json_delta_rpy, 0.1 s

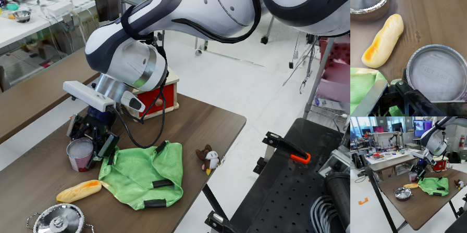R 722 160 17, -2 71 -71, 100 4 0, 65. Camera 208 438 610, 47 -60 -64, -79 -61 0

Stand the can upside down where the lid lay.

{"arm": {"position": {"x": -2.5, "y": -2.9, "z": 14.4}, "rotation": {"roll": -0.9, "pitch": 0.1, "yaw": 0.0}, "grip": 0.28}}
